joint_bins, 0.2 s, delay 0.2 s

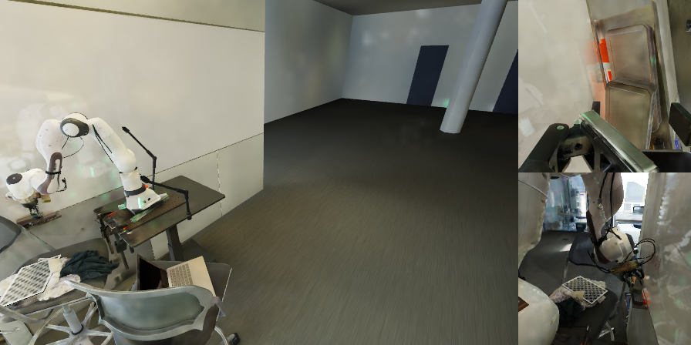R joints -20 23 -6 -126 -48 147 27, 486 -297 189, -8 -43 -90, 16 88 -44, 69. Camera 516 1583 1074, -68 -59 -43, -66 75 0

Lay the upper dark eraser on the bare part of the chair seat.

128 133 126 130 125 131 131 201
